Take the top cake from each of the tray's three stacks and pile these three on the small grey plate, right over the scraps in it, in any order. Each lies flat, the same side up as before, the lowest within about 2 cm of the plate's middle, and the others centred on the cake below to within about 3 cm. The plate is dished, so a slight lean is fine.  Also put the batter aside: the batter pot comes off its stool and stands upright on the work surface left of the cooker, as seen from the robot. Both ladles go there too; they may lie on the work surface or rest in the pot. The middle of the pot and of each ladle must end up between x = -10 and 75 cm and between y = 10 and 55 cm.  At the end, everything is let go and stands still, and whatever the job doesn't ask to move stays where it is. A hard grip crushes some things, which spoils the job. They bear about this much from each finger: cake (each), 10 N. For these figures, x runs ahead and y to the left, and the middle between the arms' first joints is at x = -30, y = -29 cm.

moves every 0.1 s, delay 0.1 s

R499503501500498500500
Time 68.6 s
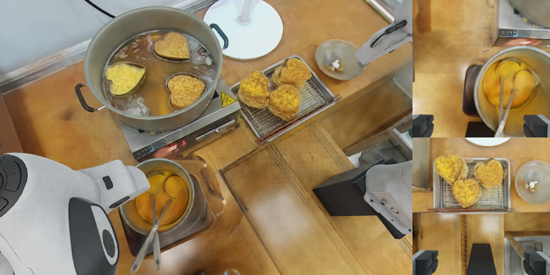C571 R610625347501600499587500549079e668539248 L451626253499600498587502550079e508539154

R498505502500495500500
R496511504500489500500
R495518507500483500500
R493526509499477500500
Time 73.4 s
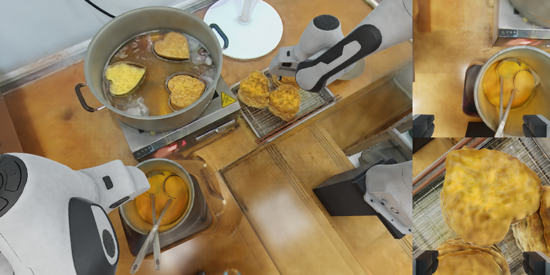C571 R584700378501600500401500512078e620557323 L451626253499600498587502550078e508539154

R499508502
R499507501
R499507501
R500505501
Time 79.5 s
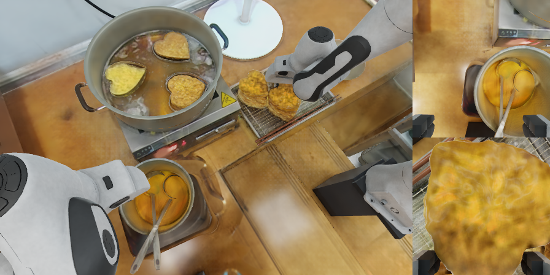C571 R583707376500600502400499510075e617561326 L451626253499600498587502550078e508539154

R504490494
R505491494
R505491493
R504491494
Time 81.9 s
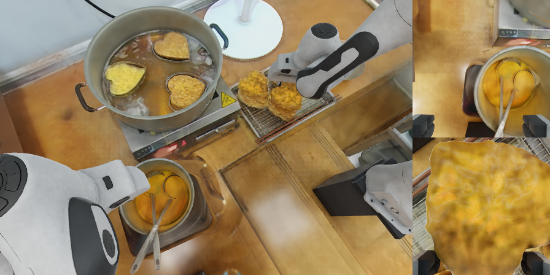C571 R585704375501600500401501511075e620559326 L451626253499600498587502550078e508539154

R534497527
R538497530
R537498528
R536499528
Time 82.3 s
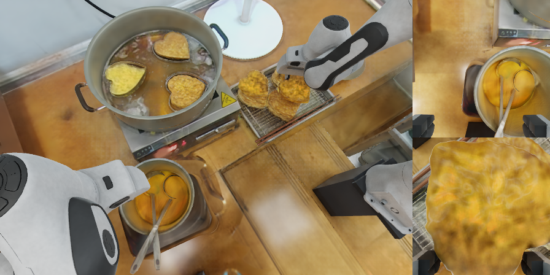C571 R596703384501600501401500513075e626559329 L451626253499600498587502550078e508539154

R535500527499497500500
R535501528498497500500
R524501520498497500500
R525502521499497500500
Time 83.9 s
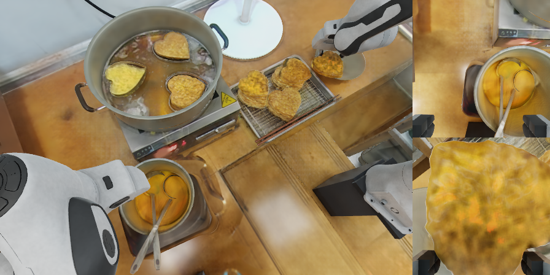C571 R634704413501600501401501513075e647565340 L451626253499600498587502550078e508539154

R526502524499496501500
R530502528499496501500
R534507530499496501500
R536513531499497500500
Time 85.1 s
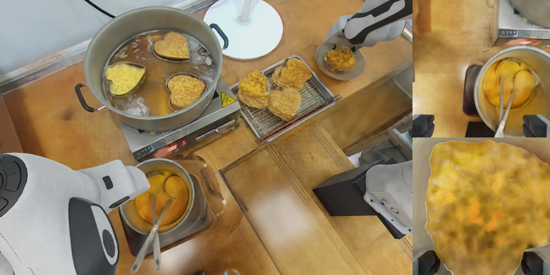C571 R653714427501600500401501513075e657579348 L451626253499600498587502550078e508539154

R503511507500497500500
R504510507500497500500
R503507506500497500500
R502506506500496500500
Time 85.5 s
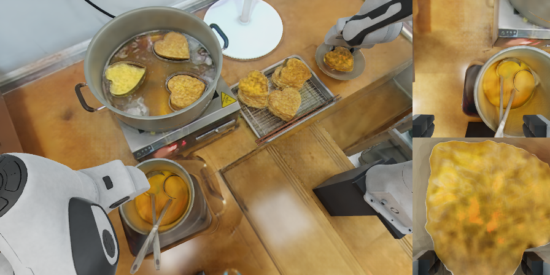C571 R654718428500600499401500513075e657582350 L451626253499600498587502550078e508539154

R502507505500496500500
R501507505500496500500
R501506504500496500504
R501503504501496500500
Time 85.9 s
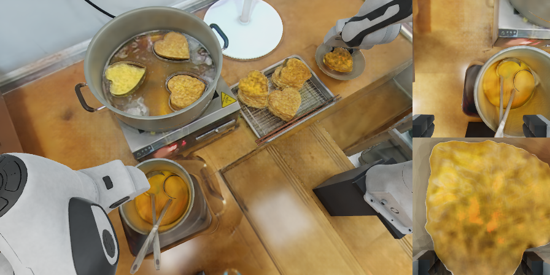C571 R654720428500600499401501513075e658584350 L451626253499600498587502550078e508539154

R501501504501496500500
R501499504501497500500
R500499504501497500500
R500499503501497500500
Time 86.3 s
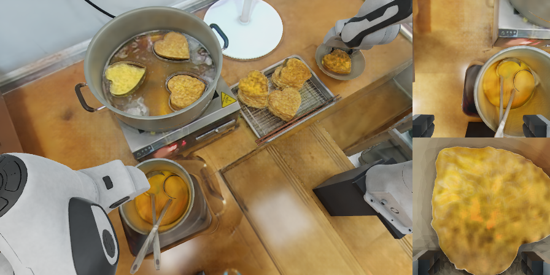C571 R654720429501600499401501512075e658584351 L451626253499600498587502550078e508539154

R500500502
hold
hold
hold
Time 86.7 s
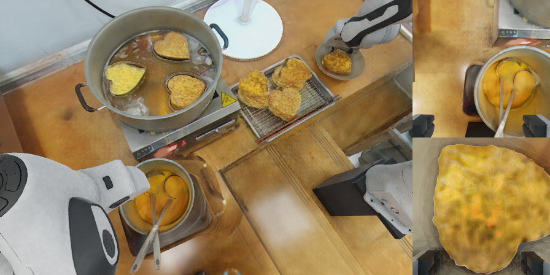C571 R654720429501600500401501510075e658584351 L451626253499600498587502550078e508539154

R500496504
R501491507
R501475506
R500461503
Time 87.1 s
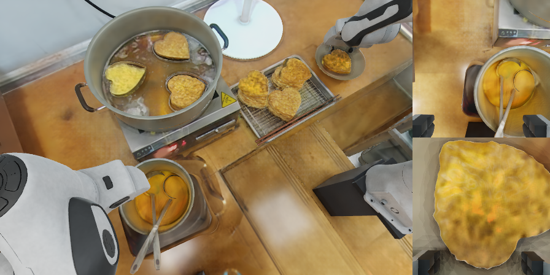C571 R654719431501600501400500510075e657583350 L451626253499600498587502550078e508539154

R493444496
R486430490497500501500
R472441480497499501500
R461457472497499501500
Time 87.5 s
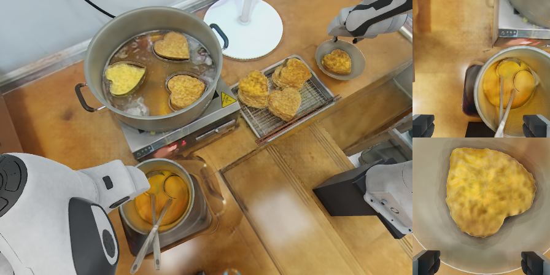C571 R652705434501600503400500508075e656577347 L451626253499600498587502550078e508539154

R455474466496499500500
R465487468496501500500
R465492470497501499500
R464492472498502499500
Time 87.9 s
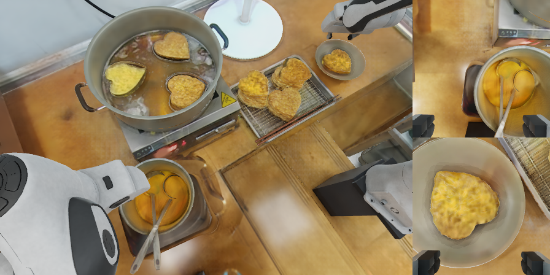C571 R640700429500600501400499504075e652570344 L451626253499600498587502550078e508539154

R460492472498502499500
R468491476
R466491476500501499500
R465490476
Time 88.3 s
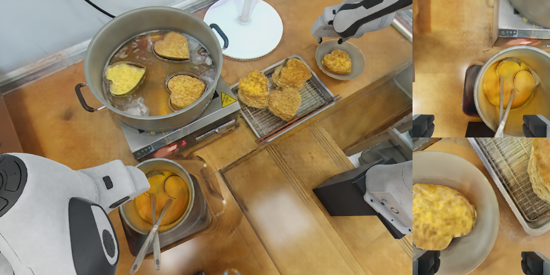C571 R628700424499600500400499503075e648569343 L451626253499600498587502550078e508539154

R461491474500501499500
R469491477
R467491477500501498500
R466491477500501498500
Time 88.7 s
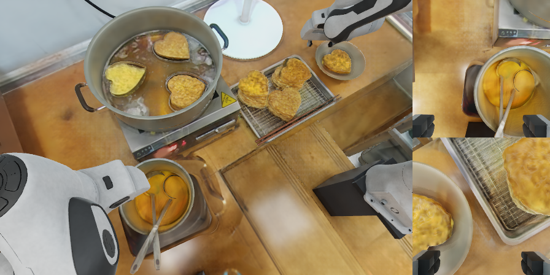C571 R617700420499600500400499502075e643568341 L451626253499600498587502550078e508539154

R462491475500500498500
R470492478
R468492477500501499481
R467492477500501499481
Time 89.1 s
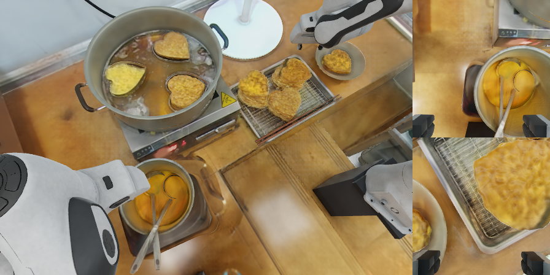C571 R606700415499600499400499499066e638567340 L451626253499600498587502550078e508539154

R463492475500501499490
R471492478500501498509
R469491478
R467491477501501498500
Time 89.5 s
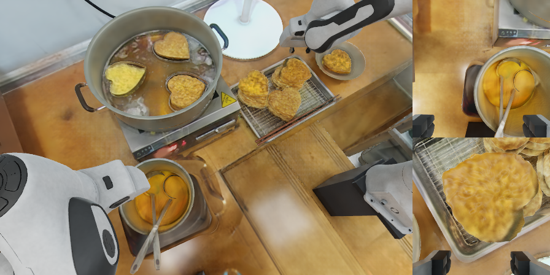C571 R595700411499600499400499498055e634567339 L451626253499600498587502550078e508539154

R463491476501500498500
R471492479
R469492479500501498520
R468492480500501499520
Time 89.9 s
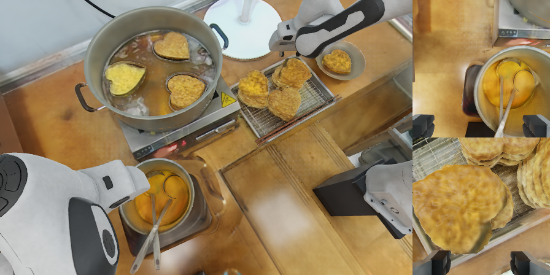C571 R584699406499600500400499496063e629567337 L451626253499600498587502550078e508539154

R463492479500501498512
R471493483
R468493483500501498500
R466494483
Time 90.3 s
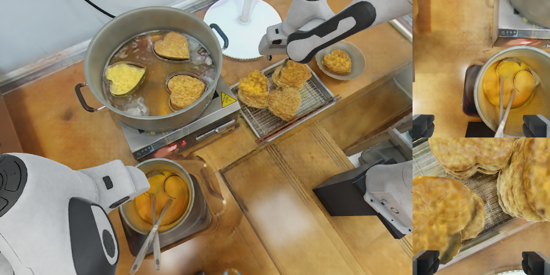C571 R573699402498600500400498494076e625567336 L451626253499600498587502550078e508539154

R463495482500501498500
R470497484
R473500486499501497500
R477503488499501497500
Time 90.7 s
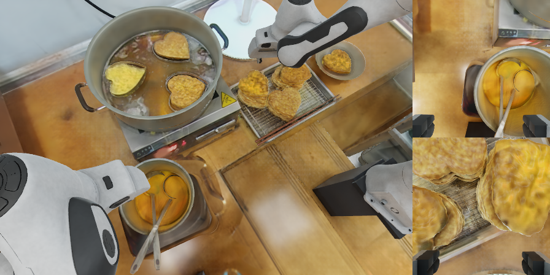C571 R563697397498600501400498492076e621567334 L451626253499600498587502550078e508539154

R479504490499501497500
R481504491499502497500
R484503492499502497500
R488502493499502497500
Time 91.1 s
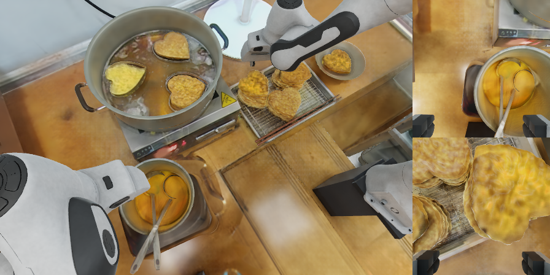C571 R557698395498600501400498491076e618569334 L451626253499600498587502550078e508539154

R491502494499502497500
R492503495499503497500
R492504494499503497500
R492504494499503497500
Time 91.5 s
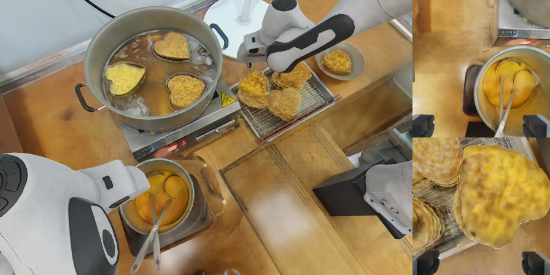C571 R554699394498600501400498491076e616570334 L451626253499600498587502550078e508539154

R492504494499502497500
R495502495499502498500
R497501496499503498500
R499500497499503498500
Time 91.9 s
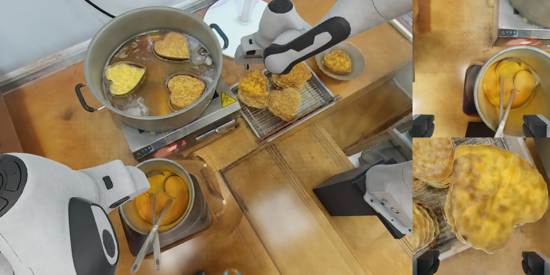C571 R552701393498600500400498491076e615571334 L451626253499600498587502550078e508539154

R500499497500503497500
R500499497500503497500
R500499497500503497500
R500499497
R500499498
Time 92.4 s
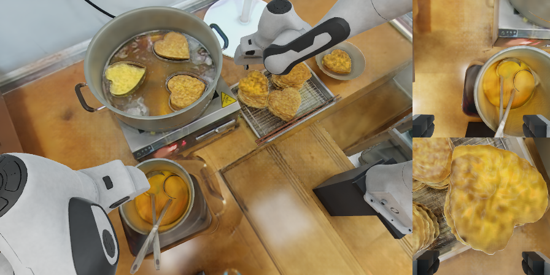C571 R552701393500600500400500493076e615571334 L451626253499600498587502550078e508539154

hold
hold
hold
hold
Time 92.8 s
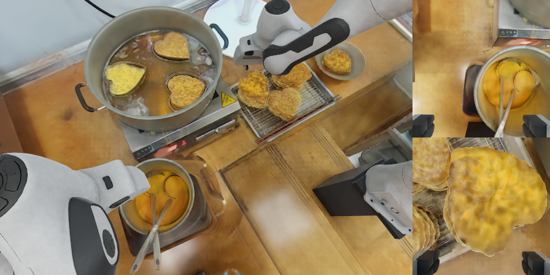C571 R552701392501600500400501494076e615571334 L451626253499600498587502550078e508539154

R501499500500499500494
R501499500500499500494
hold
hold
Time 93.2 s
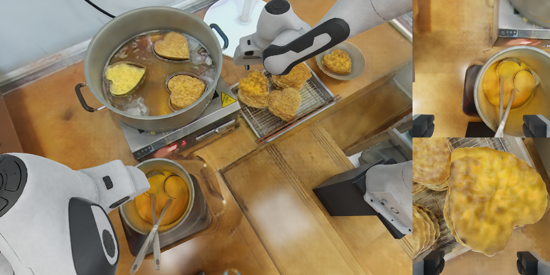C571 R552701392501600500400501494068e615571334 L451626253499600498587502550078e508539154

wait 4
R501499500500499500496
hold
hold
hold
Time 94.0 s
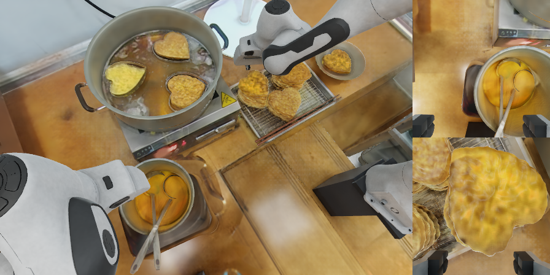C571 R552701392501600500400501493061e615571334 L451626253499600498587502550078e508539154

R500499500499500501509
R500499500499500501509
R500499499499500500506
R500500499
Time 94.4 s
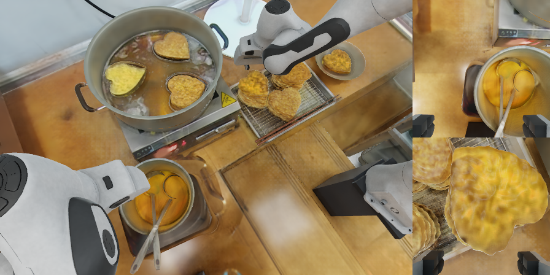C571 R553700393501600500400501493068e615571334 L451626253499600498587502550078e508539154

R499500498499500501507
R499500499500500501507
R499500499500501501505
hold
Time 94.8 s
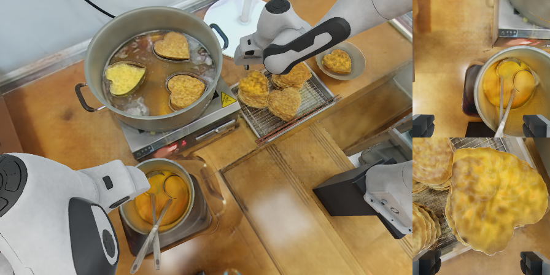C571 R552700393501600500400501492073e615571334 L451626253499600498587502550078e508539154

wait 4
R498506499
R497512499500503501500
R497517499500504500500
R496520499500504500500
R496520500501504500500
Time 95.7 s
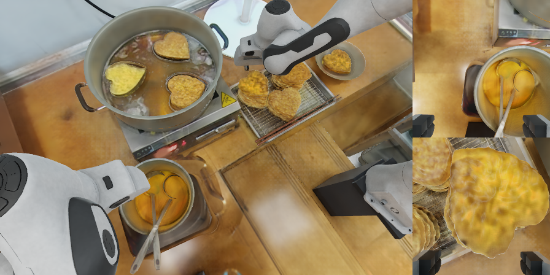C571 R553702392501600499400501494073e615572334 L451626253499600498587502550078e508539154

R496518500501503500500
R496516501
R496513499
R496510497
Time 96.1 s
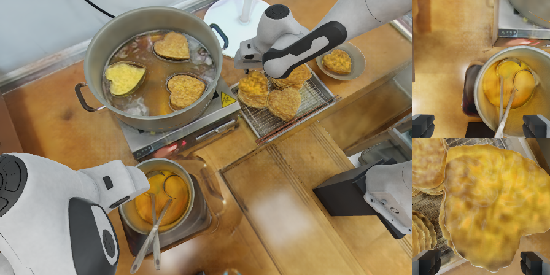C571 R553705391500600498400500495073e614573335 L451626253499600498587502550078e508539154

R496508496
R497507495
R498507496
R499506498
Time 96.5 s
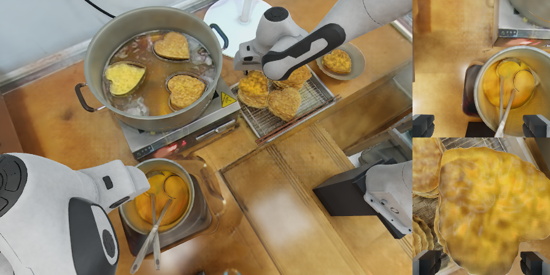C571 R552706389500600498400500495073e614574335 L451626253499600498587502550078e508539154

R499505500
R499505501
R499505501
R499505501
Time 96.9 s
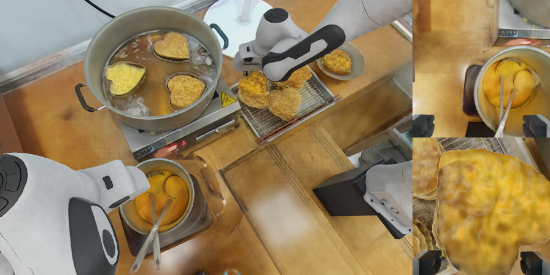C571 R552706389500600499400500496073e613574334 L451626253499600498587502550078e508539154

R499504501
R500503501
R500502502
R500501502
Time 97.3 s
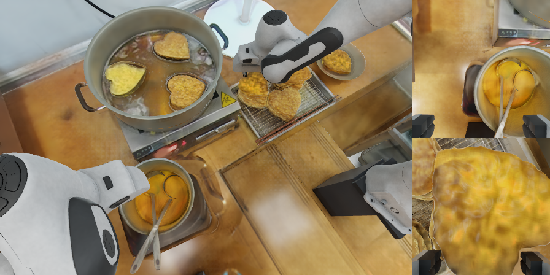C571 R552707388500600499400500497073e612574334 L451626253499600498587502550078e508539154

R500500502
R499500502
hold
hold
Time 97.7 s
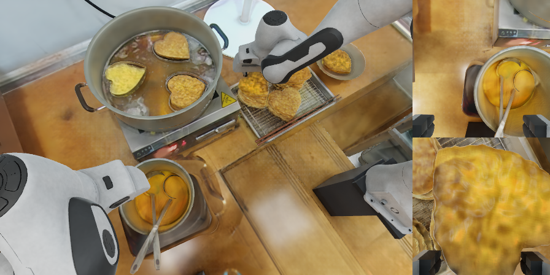C571 R552707389501600500400501497073e612574334 L451626253499600498587502550078e508539154

hold
hold
hold
hold
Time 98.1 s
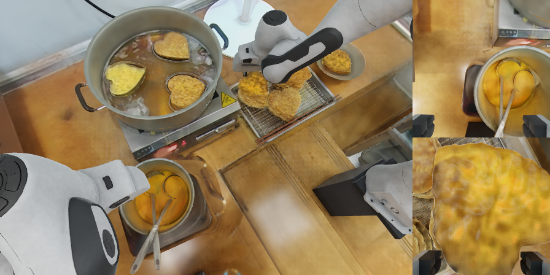C571 R552707389501600500400501497073e612574334 L451626253499600498587502550078e508539154

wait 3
R501500500500500500496
R501500499
R501500499
R501500499
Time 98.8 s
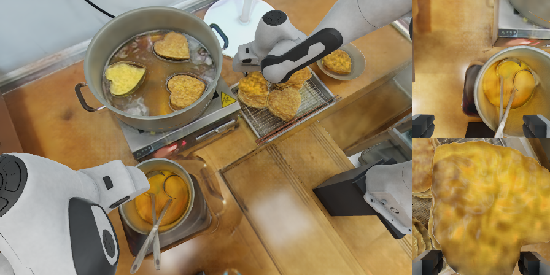C571 R552707389501600500400501497069e612574334 L451626253499600498587502550078e508539154

R501495499
R501490499
R501485499
R501480499
R501481499
R502484497
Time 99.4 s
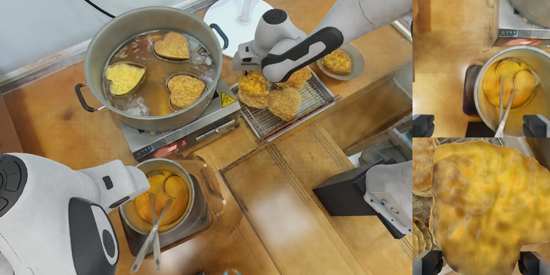C571 R551705390500600501400500497069e613574334 L451626253499600498587502550078e508539154

R503488496
R504491495
R504492494
R504492494
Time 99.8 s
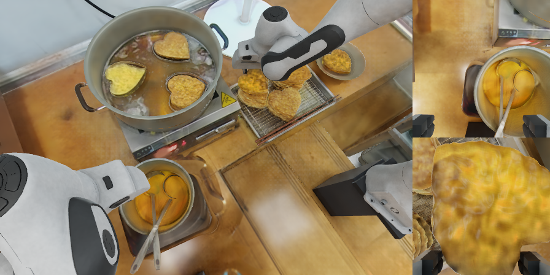C571 R551704390500600501400500497069e613573334 L451626253499600498587502550078e508539154

R504492495
R503493496
R502496497
R501498498
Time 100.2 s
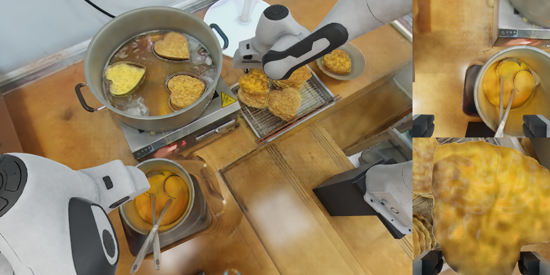C571 R552702389501600500400501497069e614571333 L451626253499600498587502550078e508539154

hold
hold
R499502501
R499501501
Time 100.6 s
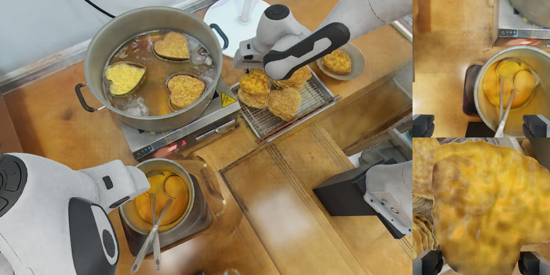C571 R552702389501600500400501497069e615570333 L451626253499600498587502550078e508539154

R499501501
R499501501
R499501501
R499501501
R499501501
R504501503
R510500505
R523498510
R534497514
R543496517
R547496517
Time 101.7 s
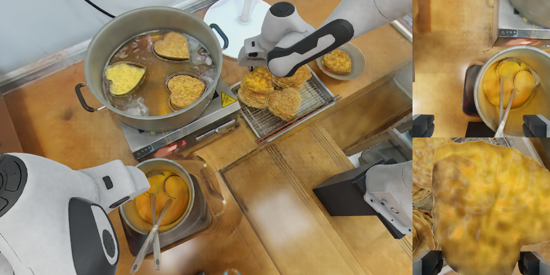C571 R560702393502600499400502499069e618570334 L451626253499600498587502550078e508539154

R548496516500497501500
R533496509501497502500
R531496508501497502500
R532496509501497501500
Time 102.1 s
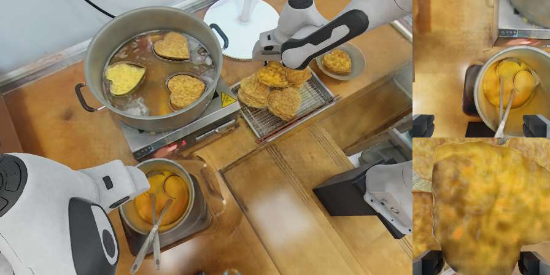C571 R573702398501600499400501500069e624568337 L451626253499600498587502550078e508539154

R538497511501497501500
R532497510501497501500
R535497511502497501500
R537497512502496501500
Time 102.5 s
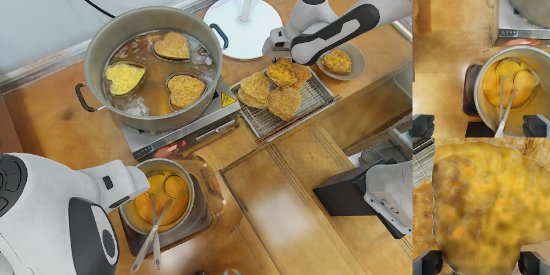C571 R583702402501600498400501500069e630567338 L451626253499600498587502550078e508539154

R540497514502496501500
R533497511502496501500
R535497512502497501500
R536498512501496500500
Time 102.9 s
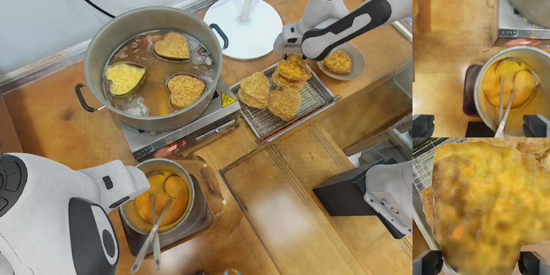C571 R594702407501600499400501500069e635567339 L451626253499600498587502550078e508539154

R540498513501496500500
R532498511501496500500
R534498511501497500500
R535498512501496500500
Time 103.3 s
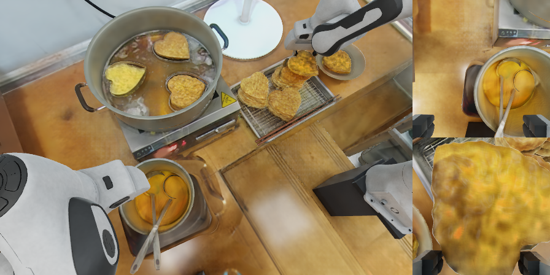C571 R606702411500600498400500500069e641567341 L451626253499600498587502550078e508539154

R539498514501496500500
R532498512501496500500
R534499514501497500500
R535499516501496500500
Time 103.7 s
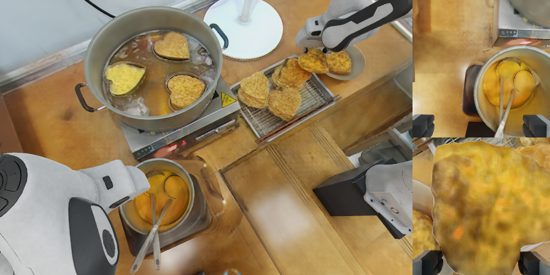C571 R617702415500600498400500500069e646567341 L451626253499600498587502550078e508539154

R539499519501496500500
R531500516501496500500
R533501517501497499500
R534503518500496499500
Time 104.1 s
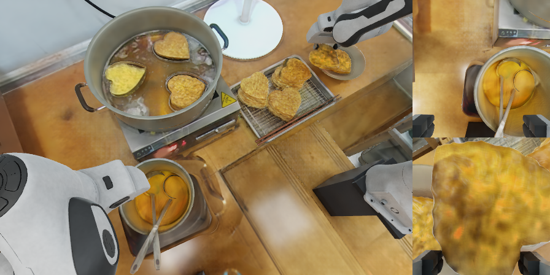C571 R628701419499600500400499500069e652567342 L451626253499600498587502550078e508539154

R538504520500496499500
R532505518500496499500
R533510519500497499500
R534514519500497500500
